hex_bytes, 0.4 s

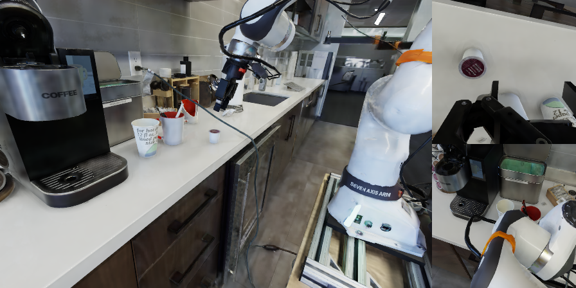R 25 183 713, -29 96 -6, -32 -16 -93, 75. Camera 342, 2 41 91, 100 -6 0

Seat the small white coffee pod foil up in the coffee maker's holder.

80A68490089A70E7AA25E
